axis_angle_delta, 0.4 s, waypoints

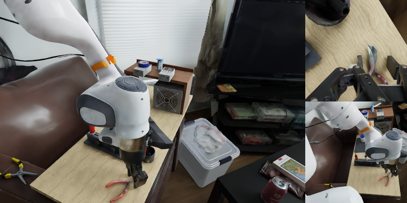R 355 -231 236, 0 0 -100, -63 -77 0, 45. Camera 45 -392 744, 81 29 -52, 36 -93 4

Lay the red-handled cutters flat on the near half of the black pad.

position: 0.0 0.1 0.0; rotation: 0.18 0.10 0.98 0.5; gripper: 0.2
